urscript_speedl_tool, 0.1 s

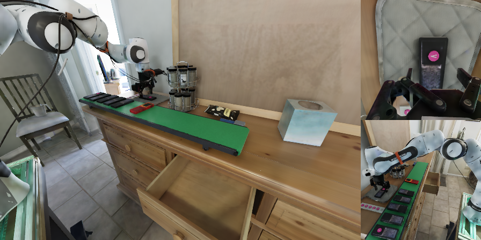R -245 303 944, -2 100 1, -54 0 -84, 88. Camera 335, -2 47 88, 100 4 0

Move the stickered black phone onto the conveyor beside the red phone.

speedl(in_tool([-0.001, 0.000, 0.028, 0.00, 0.00, 0.00]), a=5)
rq_move(0)
